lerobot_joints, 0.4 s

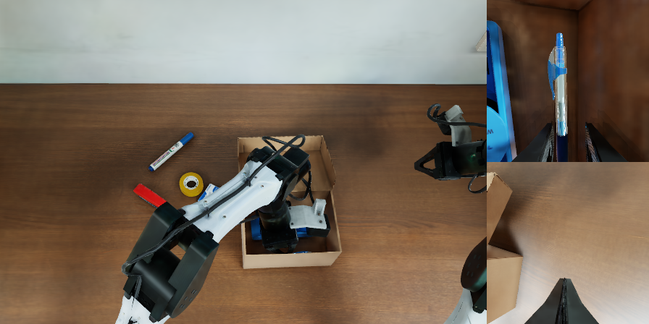R joints -27 123 109 -71 -35 -33, 431 -361 144, 32 48 -82, 20 -88 -43, 1. L joints -40 136 112 -71 25 47, 287 -84 43, -35 -26 -90, -93 -3 37, 23. Camera 35 17 868, 49 -2 -87, -1 -100 2
{"right_j1.pos": -27.3, "right_j2.pos": 123.1, "right_j3.pos": 108.9, "right_j4.pos": -71.3, "right_j5.pos": -34.6, "right_j6.pos": -32.7, "right_grip.pos": 1, "left_j1.pos": -40.4, "left_j2.pos": 136.1, "left_j3.pos": 111.6, "left_j4.pos": -71.3, "left_j5.pos": 24.6, "left_j6.pos": 47.0, "left_grip.pos": 24}

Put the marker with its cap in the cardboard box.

{"right_j1.pos": -27.3, "right_j2.pos": 123.1, "right_j3.pos": 108.9, "right_j4.pos": -71.3, "right_j5.pos": -34.6, "right_j6.pos": -32.7, "right_grip.pos": 1, "left_j1.pos": -40.3, "left_j2.pos": 135.7, "left_j3.pos": 115.8, "left_j4.pos": -75.9, "left_j5.pos": 24.6, "left_j6.pos": 47.1, "left_grip.pos": 24}
